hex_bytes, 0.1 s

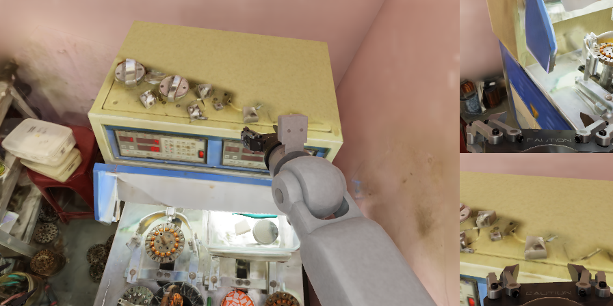R 111 522 409, -9 57 82, 99 -1 11, 69. L -471 790 108, 45 57 69, 83 3 -56, 101. Camera 979, 6 84 54, 100 -7 0

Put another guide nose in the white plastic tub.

8347DB813800800800537800800800800800800000
